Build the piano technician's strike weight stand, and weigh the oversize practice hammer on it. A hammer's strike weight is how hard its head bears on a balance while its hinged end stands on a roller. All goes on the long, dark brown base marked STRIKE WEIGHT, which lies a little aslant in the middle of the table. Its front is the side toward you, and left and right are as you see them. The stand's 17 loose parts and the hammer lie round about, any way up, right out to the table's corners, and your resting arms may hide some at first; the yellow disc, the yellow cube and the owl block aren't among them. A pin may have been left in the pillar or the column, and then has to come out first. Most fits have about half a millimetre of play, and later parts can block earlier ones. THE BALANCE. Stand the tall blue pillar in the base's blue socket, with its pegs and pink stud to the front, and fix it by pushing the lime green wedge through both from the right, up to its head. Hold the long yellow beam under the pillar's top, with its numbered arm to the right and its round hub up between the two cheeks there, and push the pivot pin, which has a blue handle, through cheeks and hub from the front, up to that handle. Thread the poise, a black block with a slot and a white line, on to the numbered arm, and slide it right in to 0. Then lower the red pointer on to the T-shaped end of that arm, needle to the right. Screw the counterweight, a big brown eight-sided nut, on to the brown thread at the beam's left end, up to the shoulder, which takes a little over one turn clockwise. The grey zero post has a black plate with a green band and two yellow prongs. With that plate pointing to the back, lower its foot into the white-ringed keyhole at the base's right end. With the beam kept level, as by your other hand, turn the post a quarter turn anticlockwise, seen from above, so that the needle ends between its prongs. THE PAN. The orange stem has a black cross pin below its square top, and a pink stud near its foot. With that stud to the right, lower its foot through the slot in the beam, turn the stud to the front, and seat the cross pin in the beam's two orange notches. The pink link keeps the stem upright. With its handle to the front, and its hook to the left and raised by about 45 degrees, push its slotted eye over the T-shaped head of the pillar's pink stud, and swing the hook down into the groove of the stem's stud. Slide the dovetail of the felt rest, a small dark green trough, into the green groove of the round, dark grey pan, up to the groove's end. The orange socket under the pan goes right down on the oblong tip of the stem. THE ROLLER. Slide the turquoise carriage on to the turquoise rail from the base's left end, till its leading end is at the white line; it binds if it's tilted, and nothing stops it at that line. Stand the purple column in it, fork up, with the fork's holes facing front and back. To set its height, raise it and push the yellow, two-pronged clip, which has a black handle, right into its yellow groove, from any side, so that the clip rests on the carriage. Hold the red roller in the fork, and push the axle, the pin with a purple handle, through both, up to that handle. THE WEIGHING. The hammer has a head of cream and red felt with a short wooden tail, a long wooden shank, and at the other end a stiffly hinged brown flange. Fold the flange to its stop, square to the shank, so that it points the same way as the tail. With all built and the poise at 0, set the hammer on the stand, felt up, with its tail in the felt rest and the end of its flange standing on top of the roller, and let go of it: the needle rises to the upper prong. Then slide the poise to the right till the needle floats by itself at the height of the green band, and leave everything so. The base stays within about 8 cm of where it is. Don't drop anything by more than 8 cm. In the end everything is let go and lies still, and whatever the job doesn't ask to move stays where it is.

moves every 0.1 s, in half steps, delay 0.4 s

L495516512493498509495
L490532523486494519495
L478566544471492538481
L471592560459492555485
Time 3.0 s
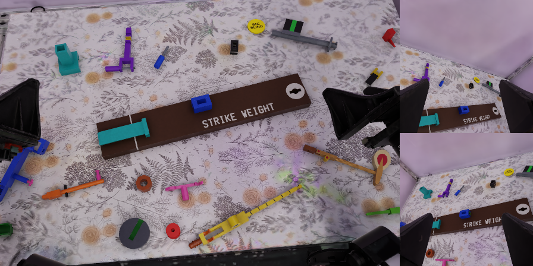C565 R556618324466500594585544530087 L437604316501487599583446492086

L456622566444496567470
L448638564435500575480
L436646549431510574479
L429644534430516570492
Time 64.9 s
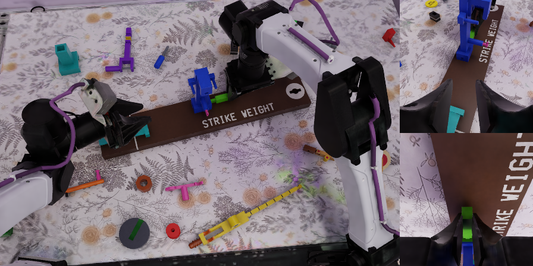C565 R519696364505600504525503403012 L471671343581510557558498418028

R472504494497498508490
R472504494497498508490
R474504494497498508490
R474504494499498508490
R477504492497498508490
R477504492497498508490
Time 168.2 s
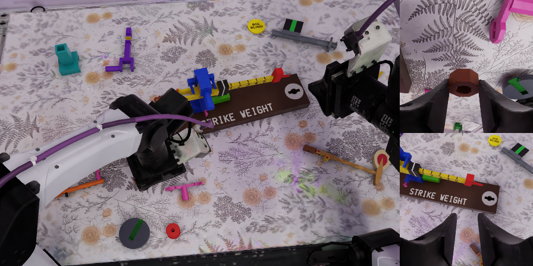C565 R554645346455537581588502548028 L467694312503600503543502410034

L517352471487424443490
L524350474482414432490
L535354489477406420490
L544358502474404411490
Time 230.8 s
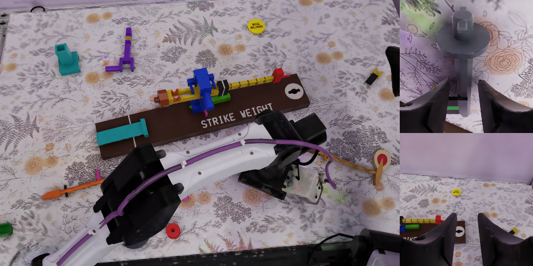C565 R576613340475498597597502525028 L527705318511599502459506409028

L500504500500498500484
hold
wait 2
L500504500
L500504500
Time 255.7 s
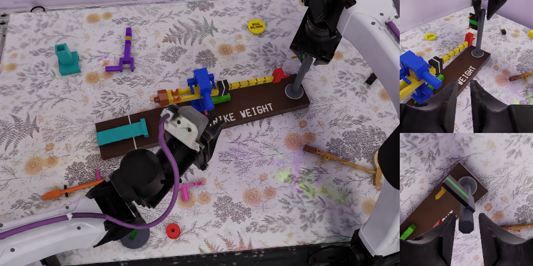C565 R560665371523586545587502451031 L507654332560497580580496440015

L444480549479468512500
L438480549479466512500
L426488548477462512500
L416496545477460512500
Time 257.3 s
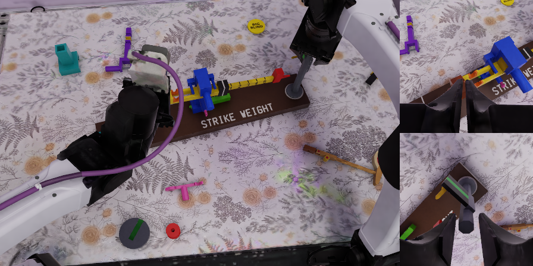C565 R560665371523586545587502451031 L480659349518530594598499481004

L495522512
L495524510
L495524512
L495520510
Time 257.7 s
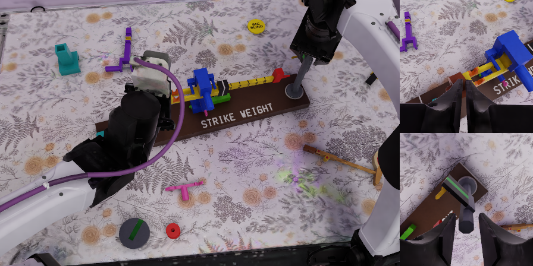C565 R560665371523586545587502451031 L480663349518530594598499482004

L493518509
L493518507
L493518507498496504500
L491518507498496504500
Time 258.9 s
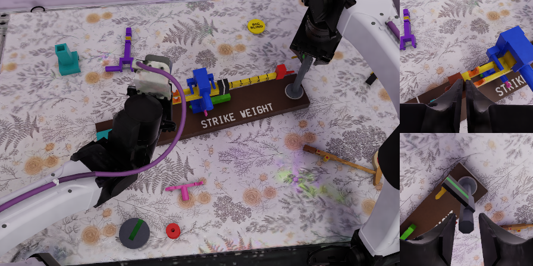C565 R560665371523586545587502451031 L480666350517530594599499483003

R498496502502500498500
R498492504
R498492504
R498494504
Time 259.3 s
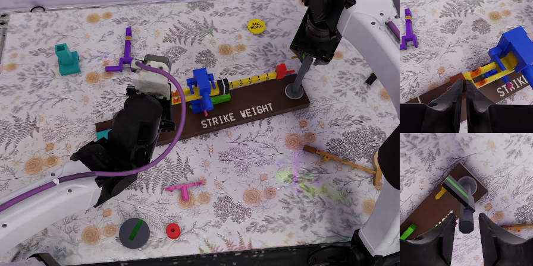C565 R560665371523586545587502451031 L480666351516530594599499484003

hold
R500504496
R500504496498500496469
R500504496498500496469
R502504496498500496481
R502504498500500498485
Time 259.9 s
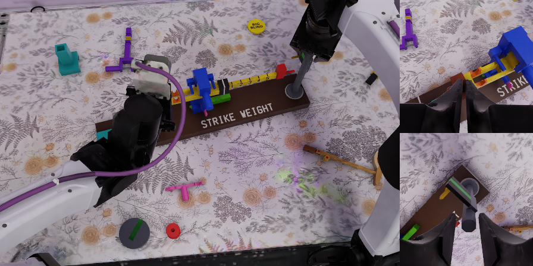C565 R559663372522586546587504451031 L480666351516530594599499484003

R502504498500500498485
R502504498500500498485
R502508498
R502512498
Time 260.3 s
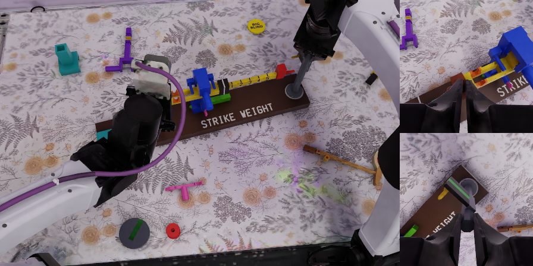C565 R560663372523586546587503451016 L480666351516530594599499484003

R502512498500498498490
R502514500500496498490
R502514500498486498490
R502514500498476498490
R500514502498466498490
R496514502498458500490
R496514502498454500490
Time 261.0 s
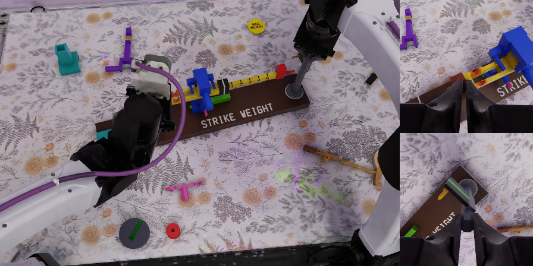C565 R560663372524585547587503451016 L480666351516530594599499484003

R496514502496452502490
R498514502496452502490
R498514502496452502490
R496514500496456502490
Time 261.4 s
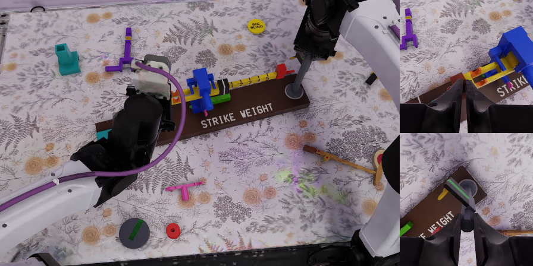C565 R559663372519585550592502462016 L480666351516530594599499484003

R496514500498458502490
R496514500498468502490
R498514498498476502490
R498514500498484502490
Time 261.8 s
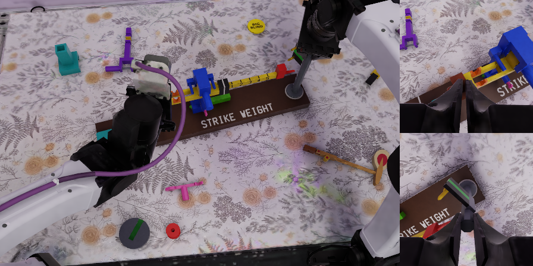C565 R559663373510585552598502479016 L480666351516530594599499484003

R500514498498486502490
R500514498498488502490
R500514498498490502490
R500514500496492502490
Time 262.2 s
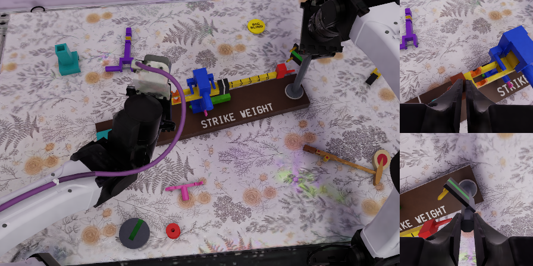C565 R559663373505585553599501490016 L480667350516530594599499484003

R500514500496494502490
R500514500
R498512498
R498512498
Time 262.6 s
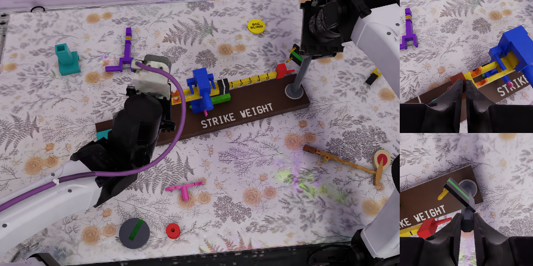C565 R559663373502585553600502493016 L480667350516530594599499484003

R498512498
R498512498
R498514498496492500490
R496514498496480500490
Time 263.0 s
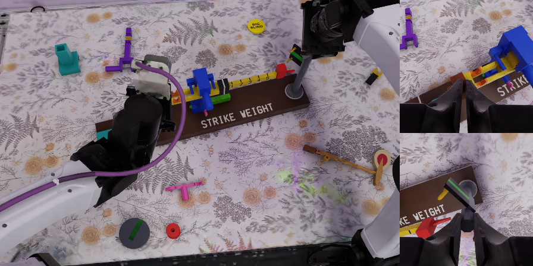C565 R559663374500585553600502496016 L480667350516530594599499484003

R494514497496470500490
R492514497496464500490
R492514499496458500490
R492514497496454498490
R492514497496450498490
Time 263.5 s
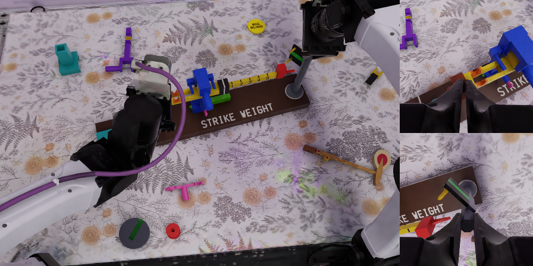C565 R559663374498585553600502501016 L480667350516530594599499484003

R490514497496448498490
R492514497496448498490
R490514497496446498490
R492514497496446498490
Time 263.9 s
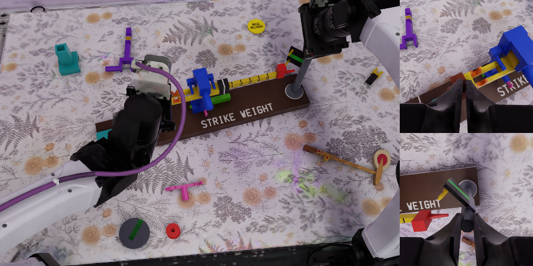C565 R558663374488585552598502520016 L480667350516530594599499484003

R492514497494446495490
R492514495494446495490
R492514495494444495490
R492514495494444495490
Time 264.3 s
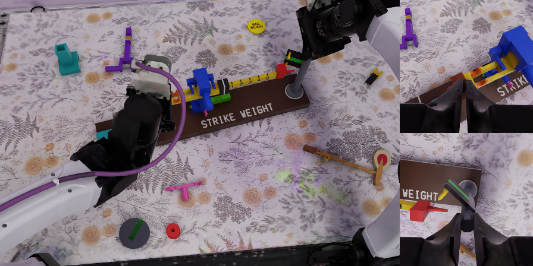C565 R558663375475584548590502543016 L480667350516530594599499484003

R494514495494444495490
R494514495495444494490
R495512494495444494490
R495514494497448494490
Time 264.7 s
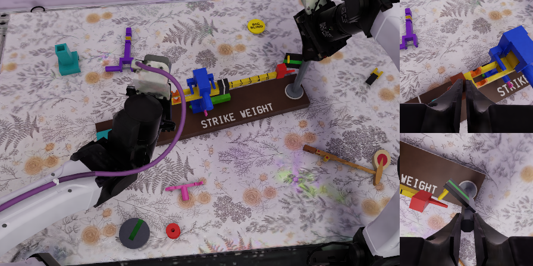C565 R557663375464584541577502563016 L480667350516530594599499484003

R497514494496454496490
R498514496496468496490
R498512498496480496490
R498512498494488495490
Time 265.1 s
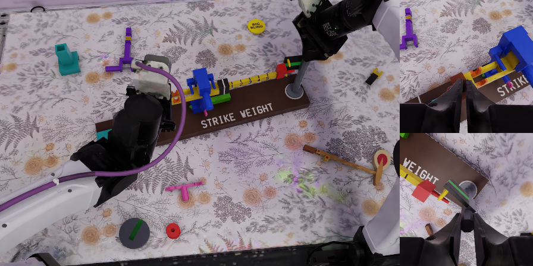C565 R556663375456584531560502580016 L480667351516530594599499484003

R500512500494494495490
R500514500494496495490
R500514500494496495490
R502514500494496495490
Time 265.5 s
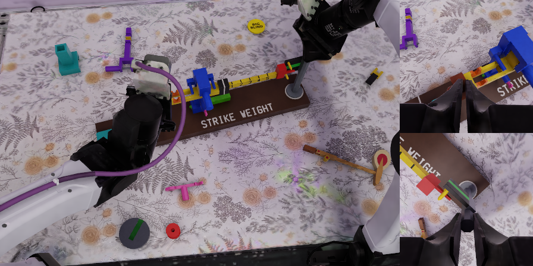C565 R555663374452584525548501588016 L480666351516530594599499484003

R502514500494496495490
R500514500494496495490
R502514500494496495490
R502514500494496495490
R502514500494496495490
R502514500494496495490
R502514500494496495519
R502514500494496495519
R502514500494498495518
R498498496
R497474494
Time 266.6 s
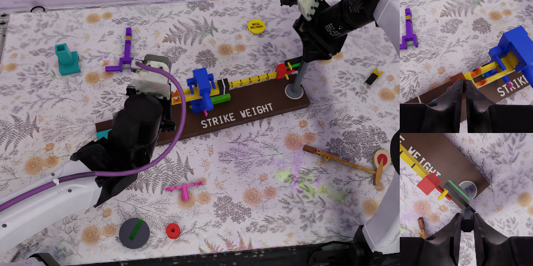C565 R555663374452584525547501588016 L480666351516530594599499484003

R495468494
R494470495
R494476495
R494480495
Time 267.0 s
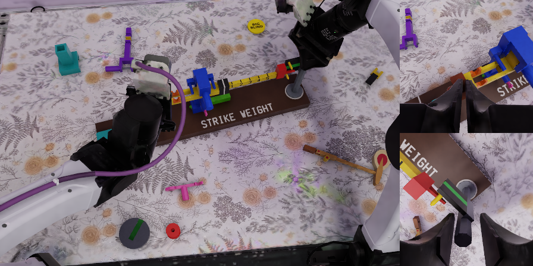C565 R556669375454586520545503589034 L480666351516530594599499484003

R496482498
R496488500
R498494500
hold
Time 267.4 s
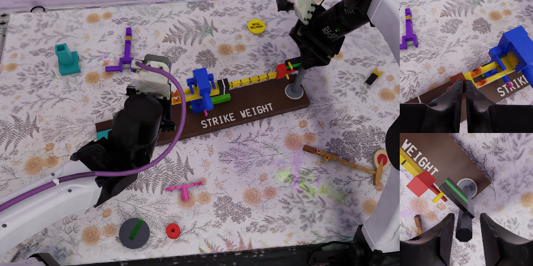C565 R556667375454586520545503589034 L480666351516530594599499484003

hold
hold
hold
hold
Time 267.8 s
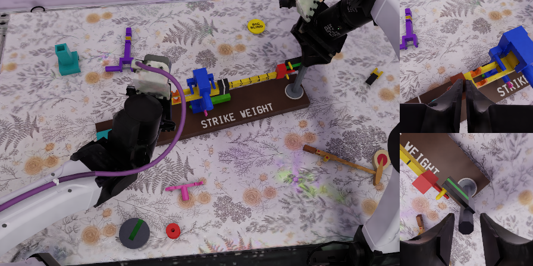C565 R556665375454586522546502589034 L480666351516530594599499484003

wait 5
R515492493 L500494500
R529482484 L500488500
R546470474 L498480500
R563456469504500500500 L498478498
R560458475512506505500 L496460496
R550466482515512509500 L495444494
R533486487517514514500 L488428495498498500500
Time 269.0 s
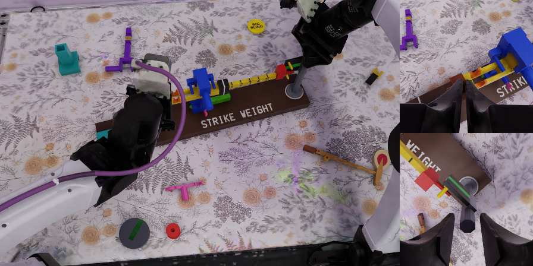C565 R557665374454586521547503588034 L480666351516530594599499484003

R522506496517516517500 L482422494498496498500
R517516508519520518500 L456444498488490497505
R515516513520522520500 L432470502478484498505
R513510517522522520500 L402506502464476493509
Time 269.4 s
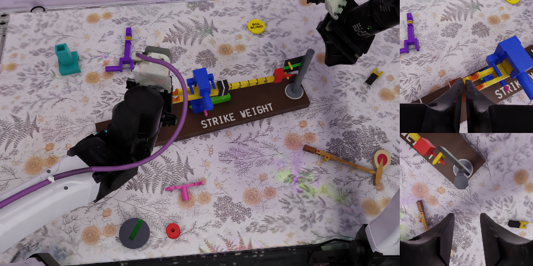C565 R566658370454584528552500586034 L480661351516530594599499484003

R513506517524522520500 L386532496457470488507
R511506517524522520500 L371560481447464481512
R511510513524520520500 L364576468442458475508
R511510511524520520500 L360586448439450465511
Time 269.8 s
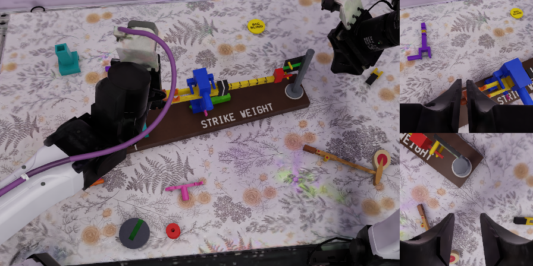C565 R570660367451579537559499580034 L474650354510532594600498491007

R511510509526520520500 L361594434437444458507
R512510505526520522500 L369598412436436450510
R510512503528520523500 L378598397437430444507
R508512501528520525500 L396596379437420436505
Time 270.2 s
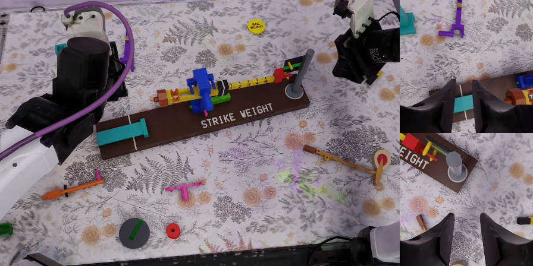C565 R572661366450571549568497574034 L451657355492552585599492514020

R506512497530518525500 L411594366436414430500
R505512492532518525500 L436592358438408424500
R505512488532516525500 L457590352439406420500
R504514482534516525500 L484582358444408423500
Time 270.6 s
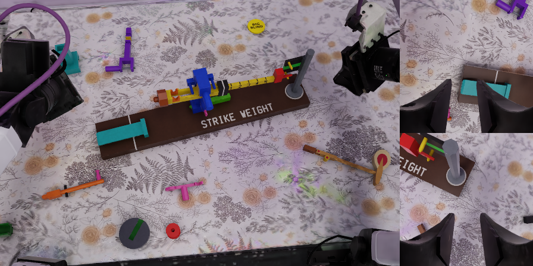C565 R573664362449561560575497566034 L426669344479575562584481551031

R502516476536516527500 L504576364448412423500
R499518470536514527500 L524566382454422430500
R495516465536512527500 L533556396460428434500
R496504476532508521500 L540550413465436441500
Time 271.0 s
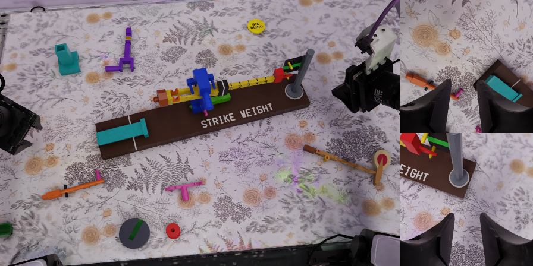C565 R574668357449549571581499559034 L410678328483593534542476587031

R496498482529506517500 L543546421469442445500
R500490496521504510500 L548556436474452454500
R502492502516502505500 L551564448477462460500
R505496506510502503500 L553564464483476468500
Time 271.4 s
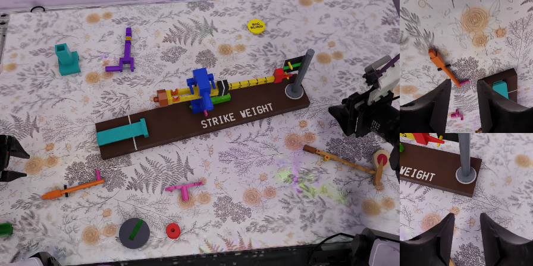C565 R573674349450533580585503552034 L407685314500599515498485599031

R506504505 L544558480488486477500
R506510503 L533538489493492483500
R506514501 L529526488493494487500
R506514501 L527516484493496487500
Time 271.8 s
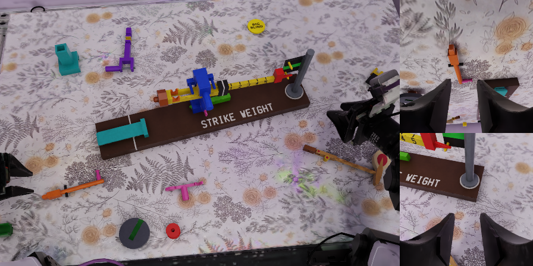C565 R572673347449523583586502552034 L410691306514599507475496597031

R504510502 L530516480491496487500
R502504502 L532516477489496485500
L532516477489496485500
L530512479491498487500
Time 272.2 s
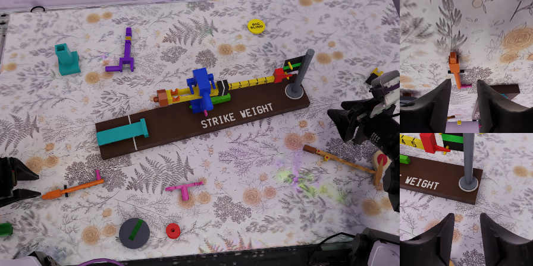C565 R572673347450521584586502551034 L411695307516598508471497596031

L521506486493500491500
L513502491497500494500
L507500493
L505500494
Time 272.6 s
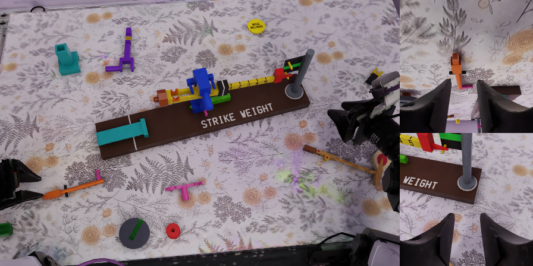C565 R573673348450521584586502551034 L412697306519598507470499595031

L503500494
hold
hold
hold
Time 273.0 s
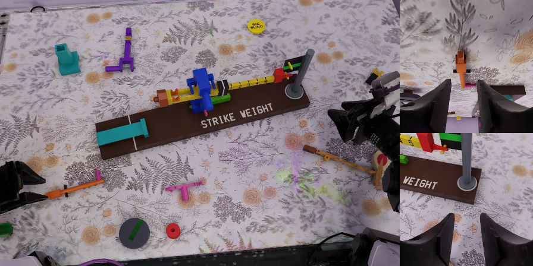C565 R573673348450520584586502551034 L414697305521598506470501595031

hold
hold
L502514500
L504524500
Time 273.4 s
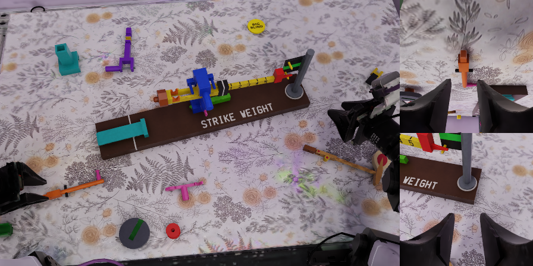C565 R573673348450520584586502551034 L415697305522597505470502595031

L504528502500498502500
L497526510
L495522516506498505500
L495522516506500505500
L495520516506500505500
L495518516506500505500
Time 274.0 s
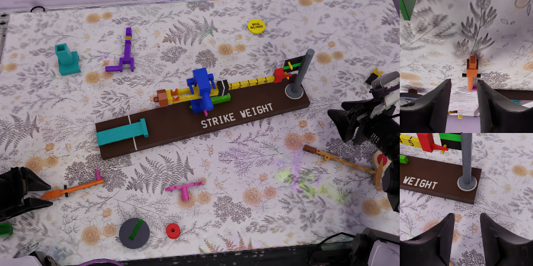C565 R573673348450520584586502551034 L417700302524597502469506595031

L495516516506500505500
L497518512
L495514514
L493510513504498504500
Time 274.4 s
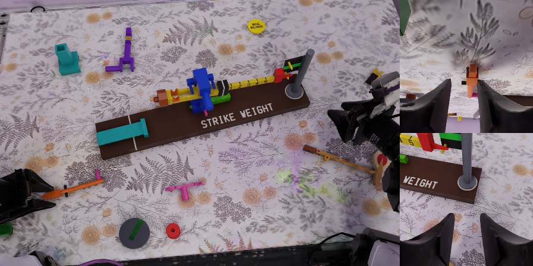C565 R573674348450521584586502551034 L417703303524597503469505595031

L493506513504498504500
L493504511
L495502512
L495502510
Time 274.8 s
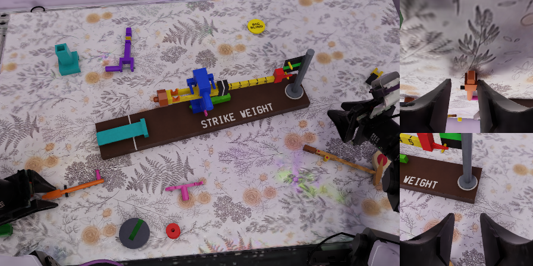C565 R573674348450521584586502551034 L418705303524597503469505595031

L495502510
L495502508504500504468
L495502506502500504468
L498502502502500502480
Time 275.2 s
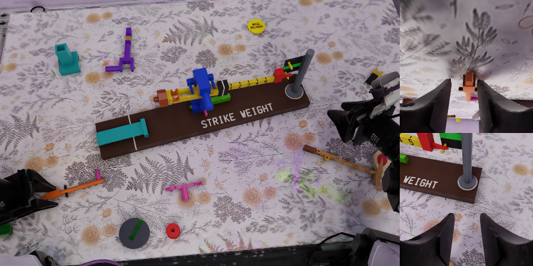C565 R573674348450521584586502551034 L417705304524597503469505595031

L498500502500500502487
L498500502500500502487
L498500502500500502487
hold
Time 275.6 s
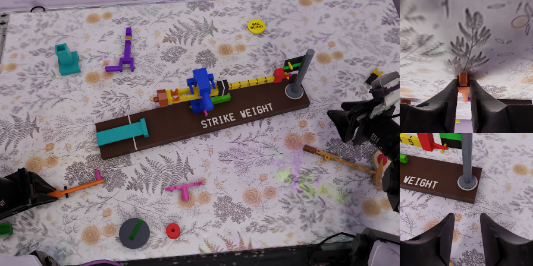C565 R573674348450521584586502551034 L417705304523597504468503595014

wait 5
L498480500
L498458500
L493434515503518514490
L485410533506534527490
L483398557511554541490
L485402563512564549490
L494402566511572555490
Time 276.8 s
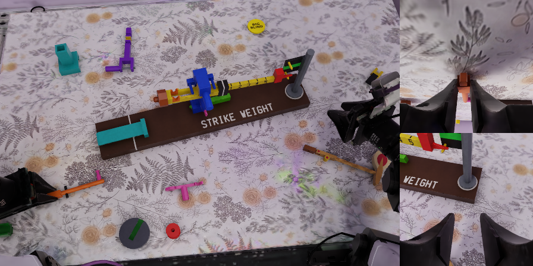C565 R573674348450521584586502551034 L417704304522598503469503595014

L498396572513576561490
L509380585516578566490
L516370594522578570490
L530366593524572570490
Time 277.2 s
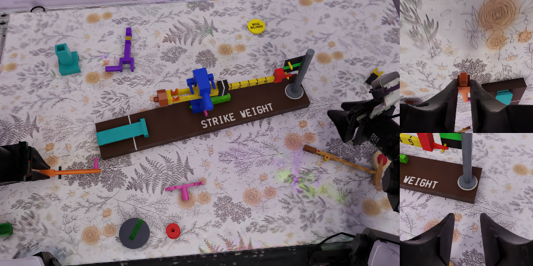C565 R573674348450521584586502551034 L415692315503600507494493600014

L540366590524568570490
L553364583526562569490
L559360581530556567490
L570360570535550563490
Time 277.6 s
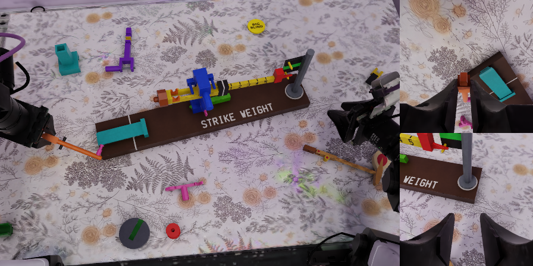C565 R573674348450521584586502551034 L421676330480595525538484591014

L577360563539546560490
L590362552541540556490
L600360549548536550490
L611366540550532545490
